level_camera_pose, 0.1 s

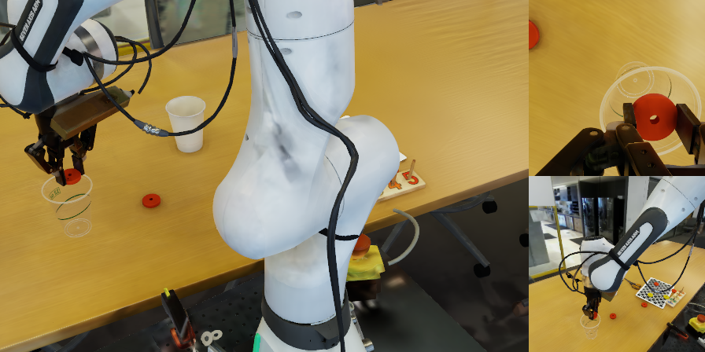R -359 686 874, -3 100 -1, -59 -2 -80, 37. Camera 832, 0 62 78, 100 1 0
R410672468497600499441498420037

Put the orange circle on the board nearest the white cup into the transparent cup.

R409674470500600500439500421000
